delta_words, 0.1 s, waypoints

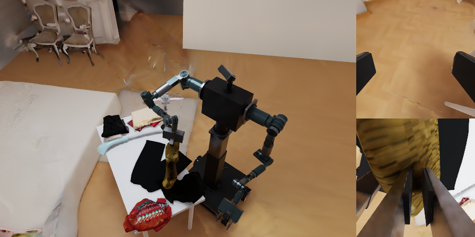R -44 1420 1149, -10 99 3, -96 -10 26, 9. L 301 1660 651, -49 66 -58, -76 0 65, 80. Base. Head -29 49. Camera 1845, 0 71 71, 100 0 0

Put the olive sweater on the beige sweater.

R left 30 up 30 away 20 ccw 2 close 9 L right 0 tipaway 0 B500500499 E502500
